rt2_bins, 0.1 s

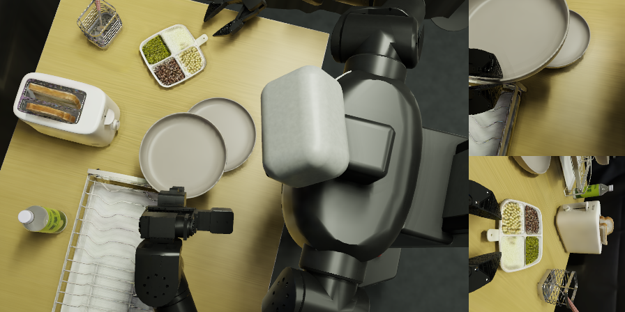R 375 -397 64, 66 65 -37, 70 -71 1, 47. L 313 96 192, 7 -30 -95, -18 94 -30, 6. Camera 157 181 1353, 5 -18 -98, -97 -25 0

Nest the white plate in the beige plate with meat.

0 128 128 128 128 128 128 124 127 123 125 129 127 129 255
